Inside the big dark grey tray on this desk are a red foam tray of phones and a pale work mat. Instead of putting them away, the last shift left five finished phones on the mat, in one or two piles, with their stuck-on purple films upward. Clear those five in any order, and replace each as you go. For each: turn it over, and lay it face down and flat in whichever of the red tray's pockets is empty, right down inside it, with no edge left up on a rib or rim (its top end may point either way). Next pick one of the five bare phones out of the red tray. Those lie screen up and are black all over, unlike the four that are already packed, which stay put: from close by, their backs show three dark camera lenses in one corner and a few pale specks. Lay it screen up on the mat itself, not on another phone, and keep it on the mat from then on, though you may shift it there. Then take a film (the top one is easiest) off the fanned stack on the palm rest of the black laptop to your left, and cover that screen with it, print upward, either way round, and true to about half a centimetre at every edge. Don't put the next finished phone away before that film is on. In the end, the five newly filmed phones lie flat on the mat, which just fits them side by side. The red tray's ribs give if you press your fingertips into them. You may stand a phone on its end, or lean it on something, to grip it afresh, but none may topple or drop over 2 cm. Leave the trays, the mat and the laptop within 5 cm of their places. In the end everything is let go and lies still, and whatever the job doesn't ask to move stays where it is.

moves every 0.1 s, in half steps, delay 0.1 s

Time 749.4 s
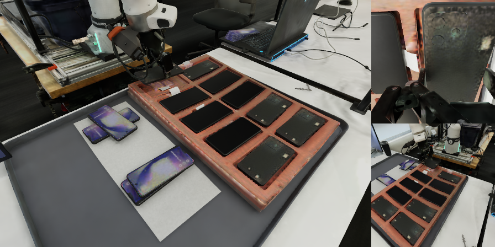C544 R485599413518596519438496578075e438447466

R508520508499492488490
R510520506500494490490
R511514504500494492490
R511512502499494494490
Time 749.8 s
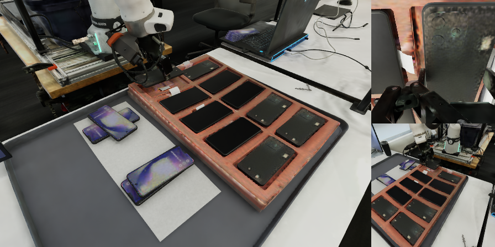C544 R485603415521596520437498577075e440448464

R514510497499496494490
R516510496499496494490
R516508496499496494490
R517504494499496494490
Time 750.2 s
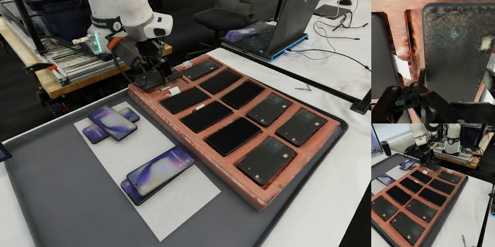C544 R484606415521596521436497577075e441449462

R519498492496496493490
R521494491496496493490
R521490491498496492490
R521490493499496494490
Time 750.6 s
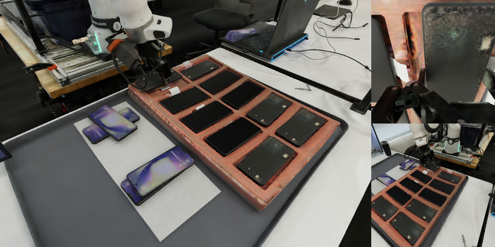C544 R484607415521596520436498577075e442449461

R519490493499496494490
R518492496499496494490
R512494499
R506496501
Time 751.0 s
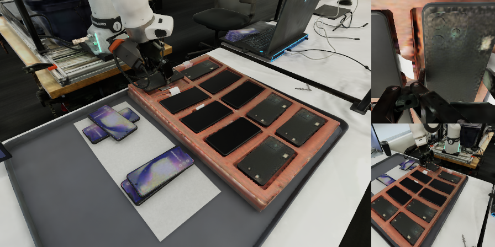C544 R486606414523595519435500576075e442449461

hold
hold
hold
hold
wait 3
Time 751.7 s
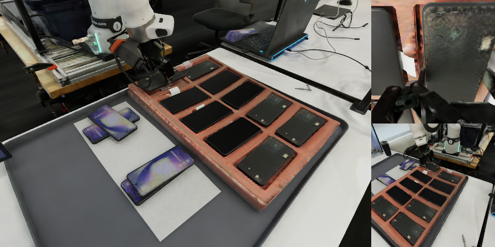C544 R486606414523595519435500576075e442449461

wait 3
R504506501
R509512502
R511514502
R511520502
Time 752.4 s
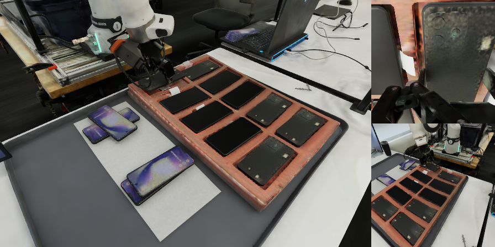C544 R487606415524595520435500576075e442449461

R510522500
R508526498
R505526495
R503526493
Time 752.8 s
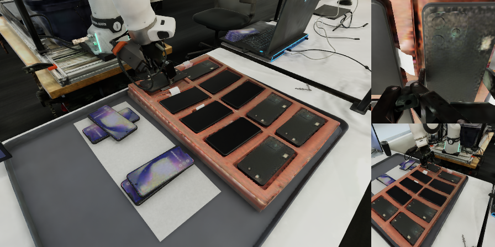C544 R488608416524595521435500576075e443450459

R500526492
R500522492
R500518492
R500516492
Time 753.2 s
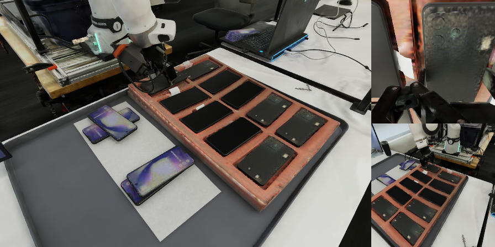C544 R488609416524595522435499576075e444451458

R500514492
R499512494
R499508496
R500504498
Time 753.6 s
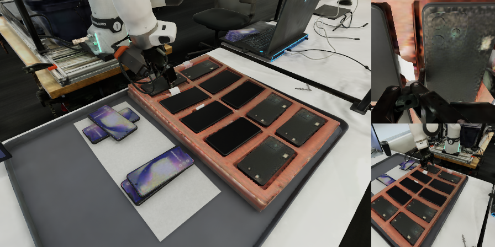C544 R488611415523595520435500576075e445451457

hold
hold
R500498500500502500514
R500498500500502500506
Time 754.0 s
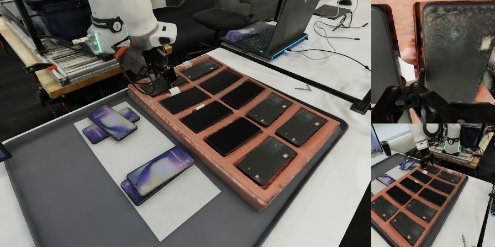C544 R488611415523595520435500576075e446452456

R498498500500502500506
hold
hold
hold
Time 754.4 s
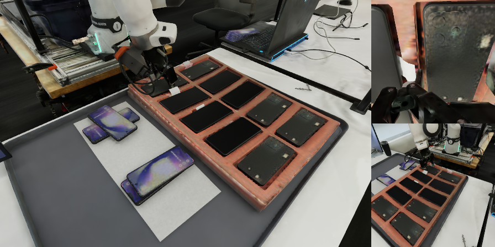C544 R488611415523595520435500576081e446452456

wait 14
R502502500
R502506501
R502508501
R500512500
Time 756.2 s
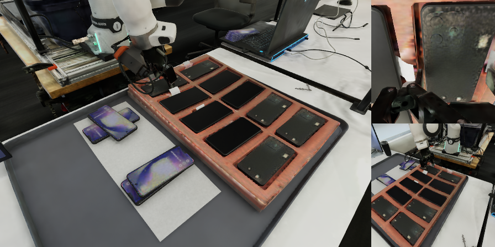C544 R488611415524595520436500577081e445451457

R500512500
R500512498
R501510498
R501510498
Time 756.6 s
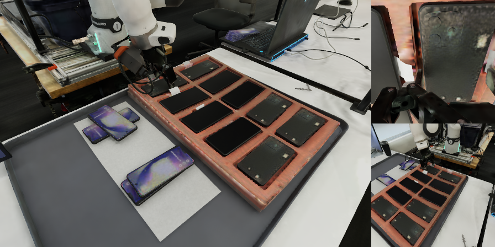C544 R488611415524595519436500577081e446452456

R501510498
R501510498
R502510500
R504508499
R505504497
R505504497
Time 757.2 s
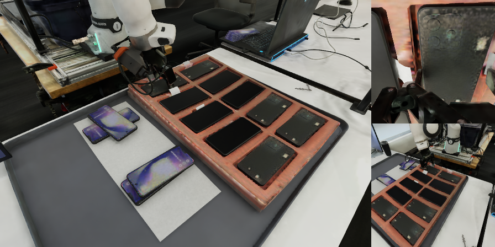C544 R487612415523595519436500577081e446452456

R505504497
R505504497
R503504497
R503504497
R503504497
R503504497
R503504497
R503504497
R503504497502500500478
R503504497502500500478
R502504500502500500481
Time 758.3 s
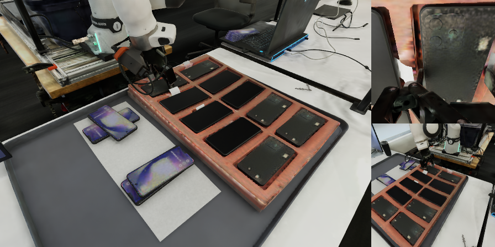C544 R488612414524595519435501576074e446452456

R497502507502500501485
R497502507502500501485
R497502507502500501485
R497502507
R497502507
R497502507
R497502507
R497502507
R497502507
R497502505
R497502507
R497502507
R497502507
R497502507
R497502507
R497502507
R497502507
R497502507
R497502507
R497502505
R500500508
R502498510
R505496511
R505494513
R505494513
R505494513
R505494513
R505494513
R505494513
R505494513
R505494513
R505494513
R505494513
R505494513
R505494513
R505494513
R505494513
R505494513502500501514
R505494513502500501506
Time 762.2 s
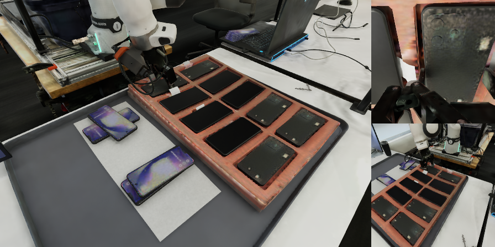C544 R488612414524595519435501576074e446452456

R505494513502500501506
R505494511
R499492506
R497492503
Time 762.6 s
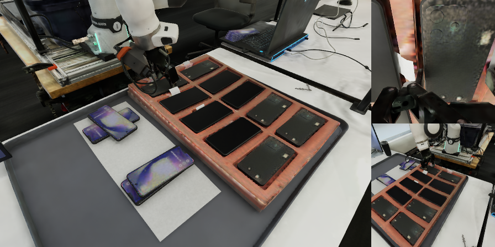C544 R490612416523595519435500576080e446452456

R494492501
R494492501
R494492501
R494492501
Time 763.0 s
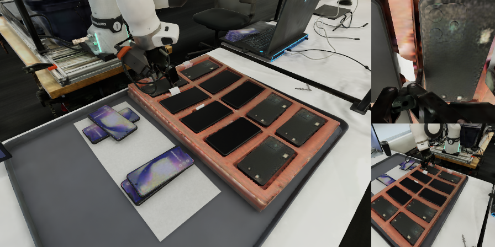C544 R490612416523595519436500576080e446452456

R494494501
R495496503
R495498503
R497500503
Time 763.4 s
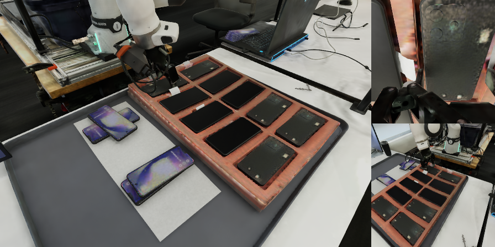C544 R489611416523595519435500576080e446451457

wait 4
R500504500
R500508500
R500510500
R500514498
R501514498
R501514498
R501514498
R501514498
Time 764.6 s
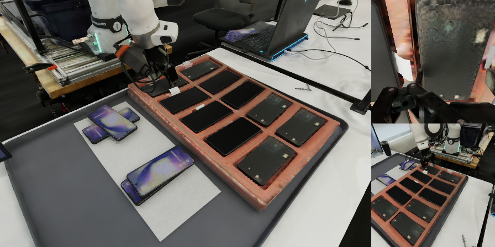C544 R489611417523595520435499576080e446451457

R501514498
R501512496
R503512495
R504508493
R504508493
R504506493
